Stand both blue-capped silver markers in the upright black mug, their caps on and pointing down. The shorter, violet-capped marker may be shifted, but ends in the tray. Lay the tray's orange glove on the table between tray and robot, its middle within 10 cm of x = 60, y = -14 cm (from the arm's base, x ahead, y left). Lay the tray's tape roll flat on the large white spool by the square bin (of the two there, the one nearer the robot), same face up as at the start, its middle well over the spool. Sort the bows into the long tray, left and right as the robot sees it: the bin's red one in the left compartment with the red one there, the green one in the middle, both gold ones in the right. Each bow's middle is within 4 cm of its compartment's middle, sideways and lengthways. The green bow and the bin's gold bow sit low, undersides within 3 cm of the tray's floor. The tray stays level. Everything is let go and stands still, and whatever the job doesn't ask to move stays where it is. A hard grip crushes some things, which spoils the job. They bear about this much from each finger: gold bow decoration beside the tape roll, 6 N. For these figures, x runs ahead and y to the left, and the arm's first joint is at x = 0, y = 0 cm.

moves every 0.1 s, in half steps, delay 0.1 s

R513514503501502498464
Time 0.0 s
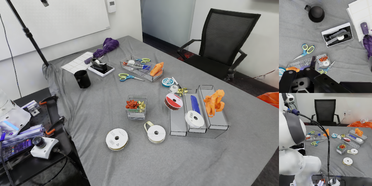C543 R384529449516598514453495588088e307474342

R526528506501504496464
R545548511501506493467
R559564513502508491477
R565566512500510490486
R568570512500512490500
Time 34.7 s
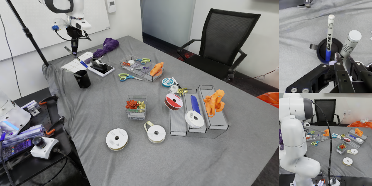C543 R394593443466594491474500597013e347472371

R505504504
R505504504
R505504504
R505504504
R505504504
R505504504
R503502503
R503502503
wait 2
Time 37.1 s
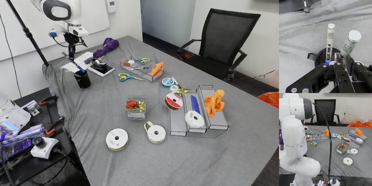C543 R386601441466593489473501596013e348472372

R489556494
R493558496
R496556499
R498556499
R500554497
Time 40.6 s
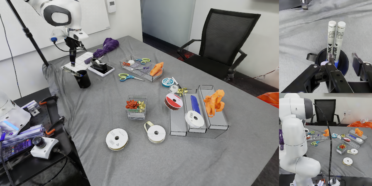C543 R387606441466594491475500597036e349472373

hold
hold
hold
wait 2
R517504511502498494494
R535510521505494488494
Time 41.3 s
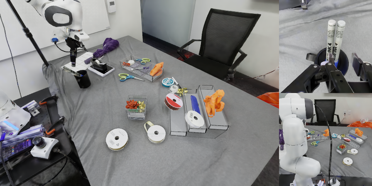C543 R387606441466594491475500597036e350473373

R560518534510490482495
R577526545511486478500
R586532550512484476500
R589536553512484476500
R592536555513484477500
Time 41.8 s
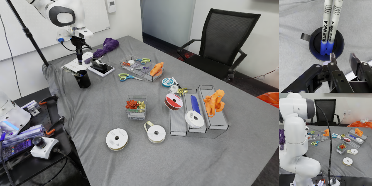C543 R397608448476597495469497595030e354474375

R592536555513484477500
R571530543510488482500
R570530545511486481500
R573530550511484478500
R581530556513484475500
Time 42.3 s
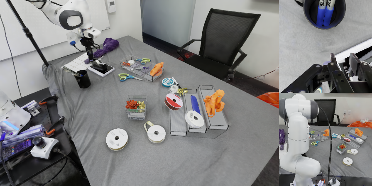C543 R411613455488599501461494592030e363478378

R563526547511486481500
R564528548511486481500
R570530550511484478500
R581530556512484476500
R563528547508486481500
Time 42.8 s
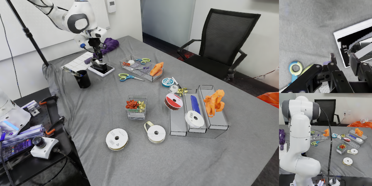C543 R424616463500600508453493588030e369482381

R564528551511486481500
R569530555511484478500
R580530561513482475500
R563528549509486479500
R563528552511486481500
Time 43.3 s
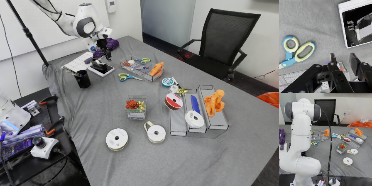C543 R437620470511598515446493584030e376488385

R568528556511484478500
R577530561513482475500
R560526553509484479500
R562530554509484479500
R567528558511482478500
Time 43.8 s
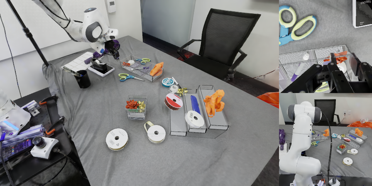C543 R449624477520595522440494580030e382495389

R571528561512482476500
R559526554511484481500
R552526551510486482500
R543522546508486484500
R537518543507486482500
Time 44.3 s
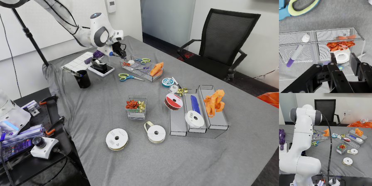C543 R461627484528591530434495575030e387503393

R531516538506488484500
R523514535506490487500
R519512531505490488500
R515510528503490490500
R514510527503490490500
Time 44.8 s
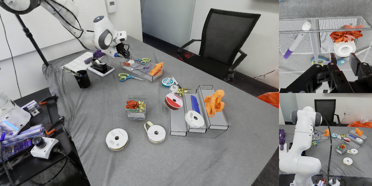C543 R467629488532589534431497573030e389508396

R512508526503492490500
R512510526503492490500
R508510522503492490500
R502508520502492491500
R497506516501492493500
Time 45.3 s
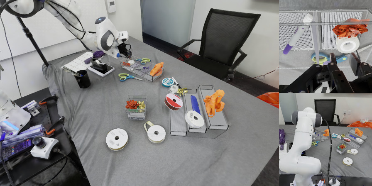C543 R470630490533587535430498572030e390511396

R494506516501494493500
R493504515501494493500
R493504515502494494500
R493506512
R496504507
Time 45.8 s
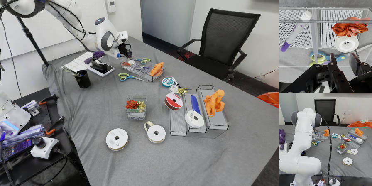C543 R469630491534587537428499570030e390512397

hold
hold
hold
hold
hold
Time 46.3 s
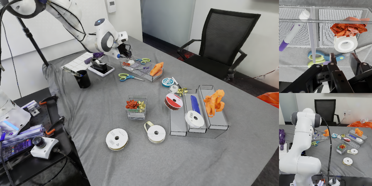C543 R469631492535586537428499569030e390512398

hold
hold
R505518507
R511536515499498502500
R518548522
R521554525
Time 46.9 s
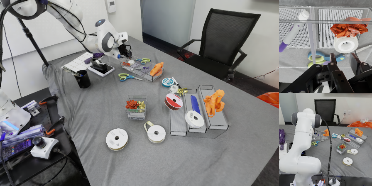C543 R470632492535586537428499569030e391514399

R521548525
R519540524
R519530521
R517524517
R513516513
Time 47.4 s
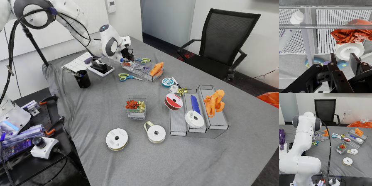C543 R473640496535586538428498570030e394522401

R510516510
R506516508
R505518507
R502518504
R500518500
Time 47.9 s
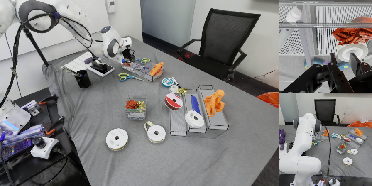C543 R474643497535586538428498570030e394526402

R500512500
R500508500
hold
hold
hold
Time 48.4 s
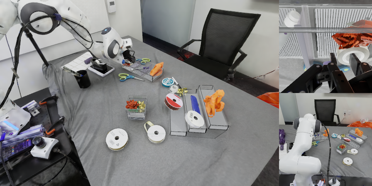C543 R474644498535586538428498570030e395527402

hold
hold
hold
hold
hold
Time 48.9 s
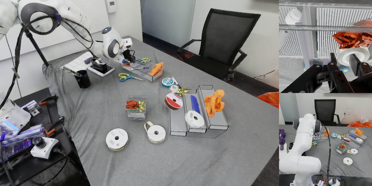C543 R474644498534586537427500568030e395528403

hold
hold
hold
R501500498500500500470
R501500498500500500470
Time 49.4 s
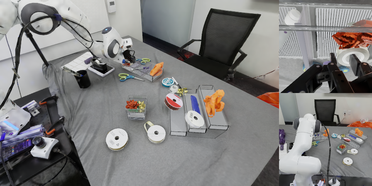C543 R474644498534586537427499569028e395528403

R501500498500500500474
R500500497500500500481
R500500497500500500481
R500500497500500500481
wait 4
R498478499
R500456497
R504422493
R509390486
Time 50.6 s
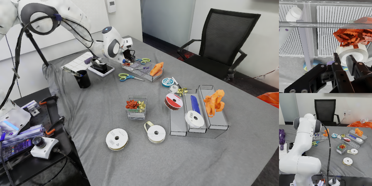C543 R475643498534586538427499569019e395526402

R503386456497504500490
R494394425497506500490
R481426401496510502490
R471452388497512503490
R466468384497514503490
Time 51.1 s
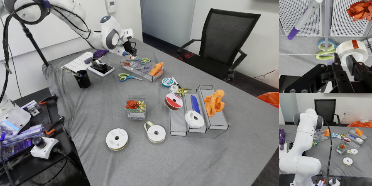C543 R479627491536586537429500570019e393515396

R469476409500512503490
R470474410502514501490
R472470409503516500490
R472468399503518500490
R475470417503516500490
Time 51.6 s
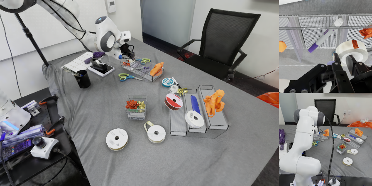C543 R477625475537586534433500574019e391505390

R475468414503516500490
R475466411503516500490
R475464401503518500490
R478466420504516501490
R477466418504516501490
